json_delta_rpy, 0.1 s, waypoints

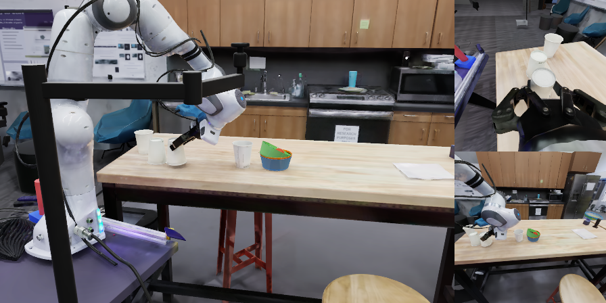R 425 -90 80, 10 80 -59, 99 -10 4, 60. Camera -766 -809 481, 88 38 -29, 40 -92 0

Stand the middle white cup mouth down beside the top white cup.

{"arm": {"position": {"x": -2.7, "y": -0.8, "z": 0.6}, "rotation": {"roll": 0.5, "pitch": 0.2, "yaw": 0.1}}}
